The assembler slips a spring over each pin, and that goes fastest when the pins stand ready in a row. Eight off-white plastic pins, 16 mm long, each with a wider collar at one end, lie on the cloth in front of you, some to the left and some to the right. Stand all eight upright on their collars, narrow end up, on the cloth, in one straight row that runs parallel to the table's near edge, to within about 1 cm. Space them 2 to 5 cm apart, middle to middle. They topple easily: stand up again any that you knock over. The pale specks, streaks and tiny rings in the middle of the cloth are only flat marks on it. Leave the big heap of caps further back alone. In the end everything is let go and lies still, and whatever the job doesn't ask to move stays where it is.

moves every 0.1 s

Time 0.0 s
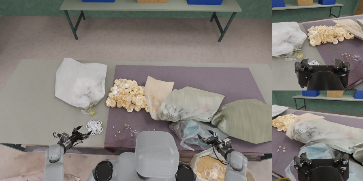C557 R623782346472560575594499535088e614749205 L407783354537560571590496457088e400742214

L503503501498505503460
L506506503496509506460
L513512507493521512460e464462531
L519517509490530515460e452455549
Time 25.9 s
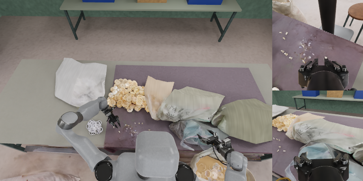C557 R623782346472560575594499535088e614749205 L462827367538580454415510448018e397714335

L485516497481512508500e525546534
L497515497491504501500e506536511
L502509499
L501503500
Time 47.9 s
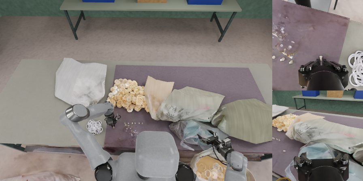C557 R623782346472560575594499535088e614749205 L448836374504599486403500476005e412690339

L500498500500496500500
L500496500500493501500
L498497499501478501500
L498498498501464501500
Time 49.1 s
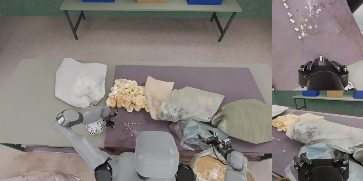C557 R623782346472560575594499535088e614749205 L447836374512599494457500410017e402693331

hold
hold
hold
L501500499498500494500
L501499499495500489500
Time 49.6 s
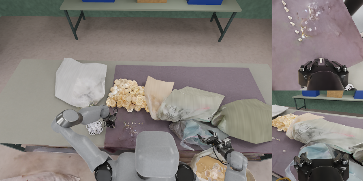C557 R623782346472560575594499535088e614749205 L449836373518598491456500410017e401695331

L496500501491499480500
L496499504488499472500
L490502506487498470500
L490504507488498470500
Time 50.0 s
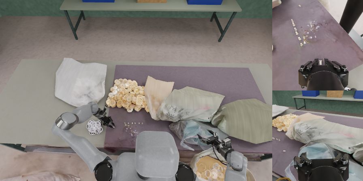C557 R623782346472560575594499535088e614749205 L451834372555579473456500410017e395708331

L489507506491498479500e492553506
L489509505494498488500e493545500
L498503506498499494488
L498502503500500499488
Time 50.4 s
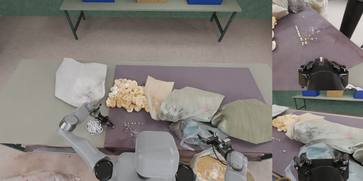C557 R623782346472560575594499535088e614749205 L448836374567566468457500410010e393723333

L498501501500500500493e496506495
Le496505495
hold
hold
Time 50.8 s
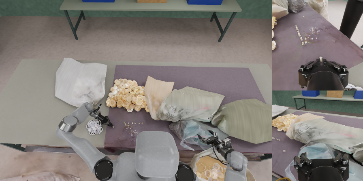C557 R623782346472560575594499535088e614749205 L448836374568566468457500410006e392724332

L499500500500500501506
hold
hold
hold
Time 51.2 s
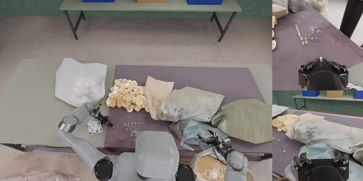C557 R623782346472560575594499535088e614749205 L448836374567567468457500410006e392723331

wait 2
L500493501501500500500
L500486502
L507481508518501501500
L515480511534502502500e463489434
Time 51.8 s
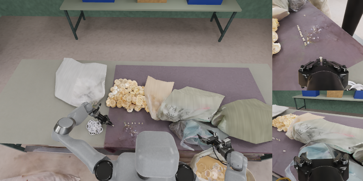C557 R623782346472560575594499535088e614749205 L448833377565573480456514411006e388720324

L521480505540512498500e466502433
L524483504541522497500
L521489505540527500500
L518492504539526503500
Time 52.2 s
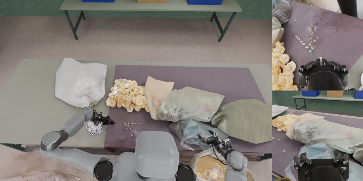C557 R623782346472560575594499535088e614749205 L453829380564577505435557450006e377723304

L518495504539527505500
L519496504540528507500
L519497504541529510500
L519499502542529511500
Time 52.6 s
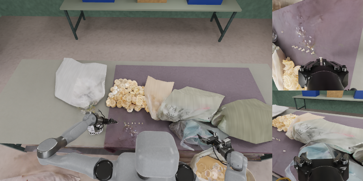C557 R623782346472560575594499535088e614749205 L458828383561576525421560512006e375726296

L519500501540529513500
L517503499538527515500
L516506498535525517500
L514510497533525518500
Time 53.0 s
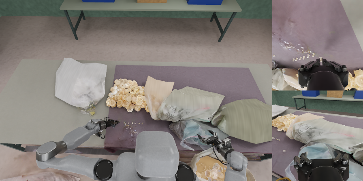C557 R623782346472560575594499535088e614749205 L464829386558569544428518567006e374727293

L511513498522517513500
L508518498511508507500
L505515499504503503500
L502512498
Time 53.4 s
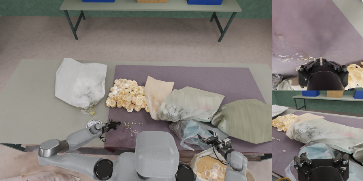C557 R623782346472560575594499535088e614749205 L467834385558566548436500577006e375728297

L499506500499500500518
L499504499499500500518
L499502499500500500514
hold
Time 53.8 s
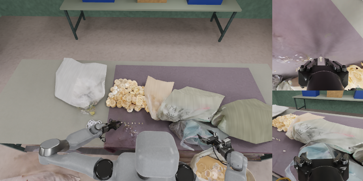C557 R623782346472560575594499535088e614749205 L467835385558566548436500577022e375728297

hold
hold
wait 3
R494503500498495497460 L498496499
R488506501496491493460 L495493497
